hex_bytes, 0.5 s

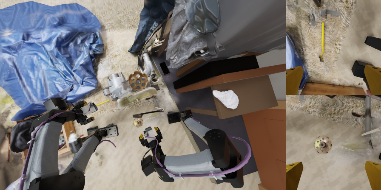R 93 593 -207, -19 87 45, 90 -3 44, 93. L -324 602 -56, 14 99 7, 46 0 -89, 92. Camera 855, 9 99 10, 100 -9 0

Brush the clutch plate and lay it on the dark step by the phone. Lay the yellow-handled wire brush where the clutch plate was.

6915FAAA28877CC7E700067A6B6AF97C574385C006
